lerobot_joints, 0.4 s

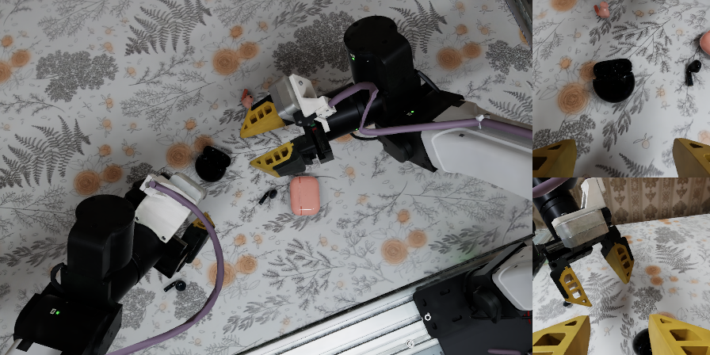R joints 15 93 41 22 -69 -23, 289 -55 155, 3 98 -19, 100 -4 -8, 37. L joints -40 79 37 -2 11 16, 265 61 83, 43 -57 -70, -83 -56 -5, 61. Camera 133 -6 762, 18 -8 -98, -36 -93 1
{"right_j1.pos": 14.7, "right_j2.pos": 93.0, "right_j3.pos": 41.1, "right_j4.pos": 22.0, "right_j5.pos": -69.2, "right_j6.pos": -23.4, "right_grip.pos": 39, "left_j1.pos": -40.2, "left_j2.pos": 79.5, "left_j3.pos": 36.7, "left_j4.pos": -2.4, "left_j5.pos": 11.3, "left_j6.pos": 15.8, "left_grip.pos": 65}

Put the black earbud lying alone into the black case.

{"right_j1.pos": 14.3, "right_j2.pos": 94.8, "right_j3.pos": 46.2, "right_j4.pos": 4.5, "right_j5.pos": -72.3, "right_j6.pos": -47.3, "right_grip.pos": 34, "left_j1.pos": -38.4, "left_j2.pos": 69.1, "left_j3.pos": 39.0, "left_j4.pos": -30.1, "left_j5.pos": 13.9, "left_j6.pos": 27.8, "left_grip.pos": 47}
